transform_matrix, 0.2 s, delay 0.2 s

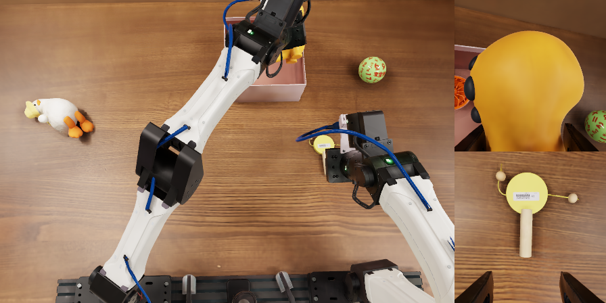R 261 -221 103, 34 1 -94, 3 -100 0, 47. L 546 -117 183, 63 -37 -68, -8 -90 42, 50. Camera 39 30 893, 30 -1 -95, -3 -100 0
right matrix: 0.940 0.034 0.340 0.261 0.034 -0.999 0.008 -0.221 0.340 0.004 -0.940 0.103; gripper: 0.047
left matrix: 0.773 -0.076 0.630 0.546 0.213 -0.905 -0.369 -0.117 0.598 0.419 -0.683 0.183; gripper: 0.050

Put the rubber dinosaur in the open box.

right matrix: 0.940 0.033 0.339 0.261 0.033 -0.999 0.006 -0.221 0.339 0.006 -0.941 0.103; gripper: 0.046
left matrix: 0.778 -0.073 0.624 0.546 0.210 -0.906 -0.368 -0.118 0.592 0.417 -0.689 0.156; gripper: 0.010
